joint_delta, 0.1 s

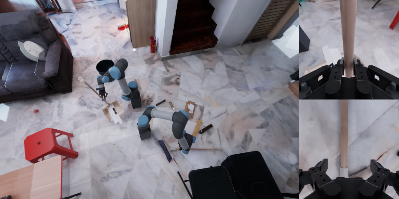R joints -226 -33 96 -344 108 148, 379 -562 102, -9 -36 -93, -25 -89 37, 85. L joints -42 -83 132 -103 -51 -132, -404 225 384, -9 -77 -63, -98 19 -9, 17. Camera -92 -812 1918, 14 49 -86, 96 -28 0

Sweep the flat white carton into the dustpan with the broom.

R500500500500500500501 L368441487503539603483
